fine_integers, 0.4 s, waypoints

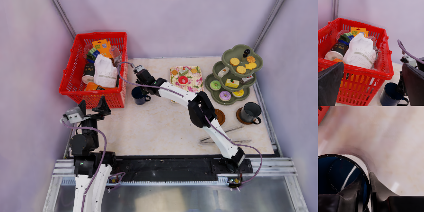R 445 149 76, 63 39 -68, 53 -85 0, 9. L 206 323 345, 94 15 31, 7 -97 25, 86. Camera -170 27 954, 49 3 -87, 0 -100 -4
44460,14942,7577,-25868,-7351,-11393,874,20606,32316,34526,17552,3764,24759,8620

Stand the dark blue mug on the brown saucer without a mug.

43923,10643,17318,-25631,-6126,-12714,0,20606,32320,34526,17547,3774,24777,8620
